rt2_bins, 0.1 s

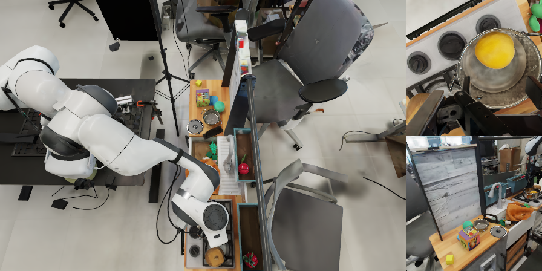R 647 -398 145, -5 2 -100, 40 92 0, 70. Camera 632 -429 1096, -2 40 -92, 100 5 0

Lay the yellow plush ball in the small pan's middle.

0 128 130 128 129 129 131 54
